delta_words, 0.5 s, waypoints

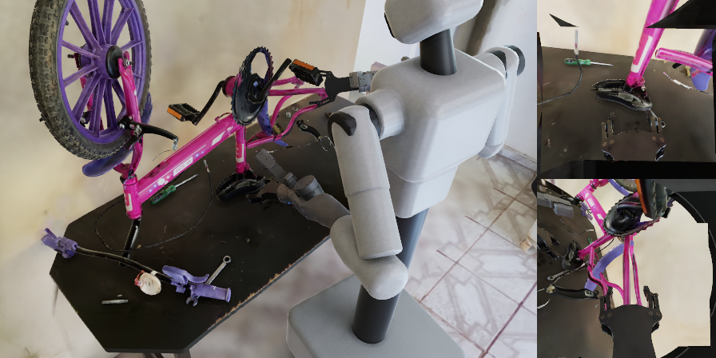R 127 725 1193, -98 18 4, -13 -83 54, 72. L -31 952 1000, -55 53 65, 68 -17 72, 72. Camera 1012, 0 67 74, 100 0 0

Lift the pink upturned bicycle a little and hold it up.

R right 0 tipaway 0 L right 79 down 16 away 58 tipnear 15 cw 5 tipright 1
